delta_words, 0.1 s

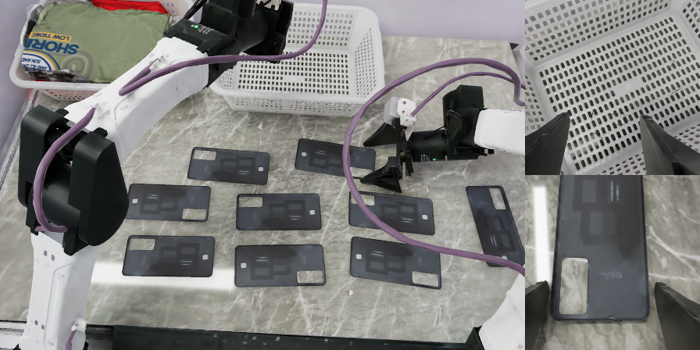R 218 680 385, -90 41 17, 18 -1 98, 86. L 14 526 561, 42 46 78, 88 0 -48, 57. Camera 702, 0 89 46, 100 0 0

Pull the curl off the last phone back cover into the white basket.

R down 6 near 1 tipnear 1 open 1 L tipaway 0 open 1
